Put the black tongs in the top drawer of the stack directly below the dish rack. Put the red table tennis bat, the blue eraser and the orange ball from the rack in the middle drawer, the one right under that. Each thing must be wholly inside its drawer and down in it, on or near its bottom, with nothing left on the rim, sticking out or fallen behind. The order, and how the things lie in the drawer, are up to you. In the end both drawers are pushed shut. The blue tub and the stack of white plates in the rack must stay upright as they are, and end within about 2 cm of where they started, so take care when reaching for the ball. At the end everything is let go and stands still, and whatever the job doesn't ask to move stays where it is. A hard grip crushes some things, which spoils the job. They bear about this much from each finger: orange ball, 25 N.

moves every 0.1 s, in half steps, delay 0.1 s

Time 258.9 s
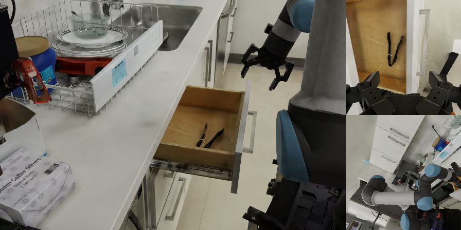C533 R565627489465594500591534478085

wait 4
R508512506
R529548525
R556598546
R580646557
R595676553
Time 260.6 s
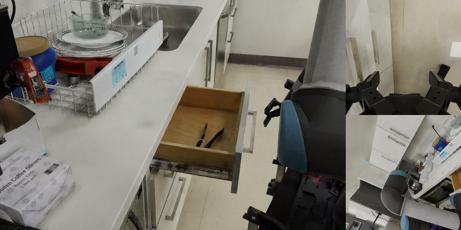C533 R592680500465594500591534478085

hold
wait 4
R488500504
R477500506
R467500509
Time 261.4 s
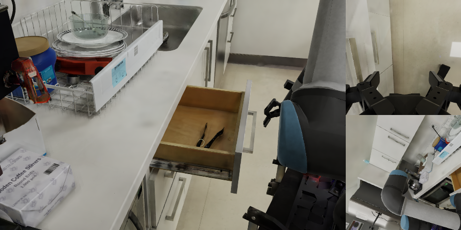C533 R591680500465594500591534478085

R470500509
R473500508
R477500506
R474500506
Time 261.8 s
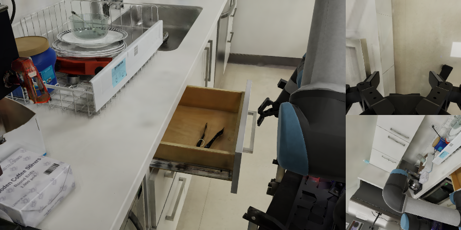C533 R586680502465594500591534478085

R468500507
R463500508
R463500508
R463500508
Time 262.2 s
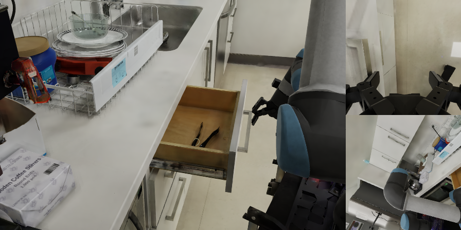C533 R581680503465594500591534478085

R466500508
R463500508
R468500507
R466500508
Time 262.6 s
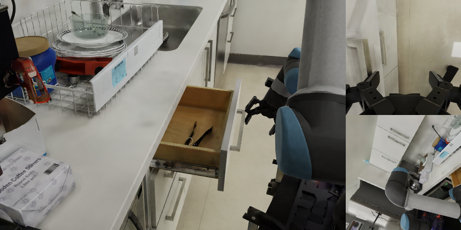C533 R576680504465594500591534478085

R468500507
R463500508
R463500508
R463500508
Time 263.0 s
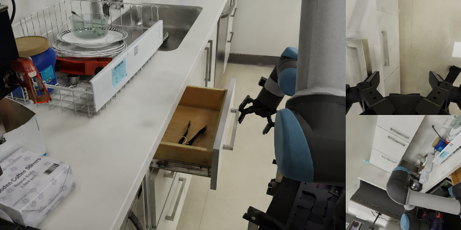C533 R570680506465594500591534478085

R464500507
R466500508
R468500507
R466500508
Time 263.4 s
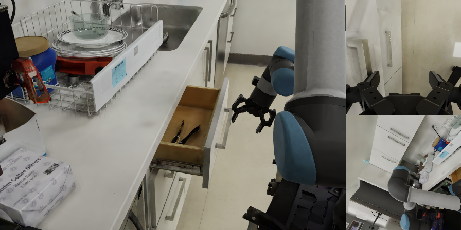C533 R565680507465594500591534478085

R464500507
R463500508
R464500507
R464500507
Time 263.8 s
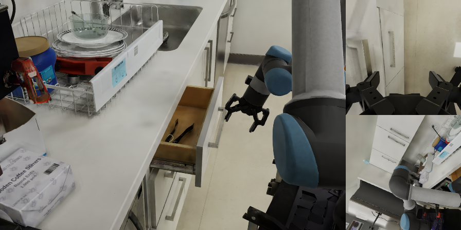C533 R559680508465594500591534478085

R462500506
R464500507
R467500506
R467500506
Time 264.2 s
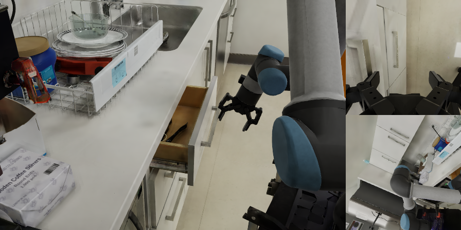C533 R553680510465594500591534478085

R465500505
R464500507
R462500506
R462500506
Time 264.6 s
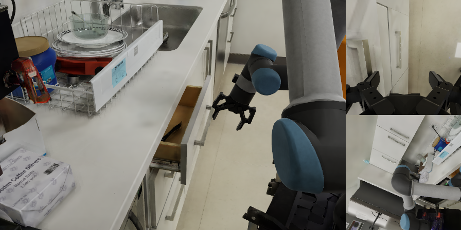C533 R548680511465594500591534478085

R462500506
R464500507
R467500506
R468500505
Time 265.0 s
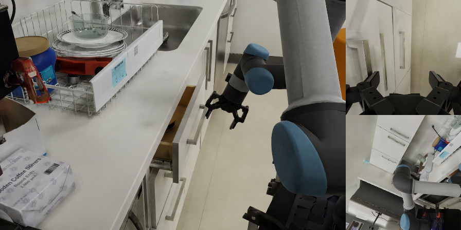C533 R543680512465594500591534478085

R465500505
R462500506
R462500506
R464500507
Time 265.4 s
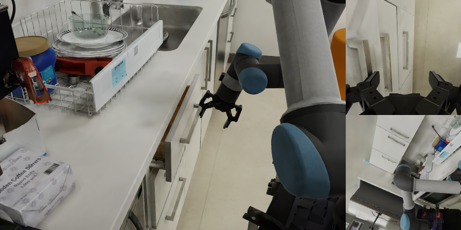C533 R537680514465594500591534478085

R464500507
R462500506
R468500505
R472500502
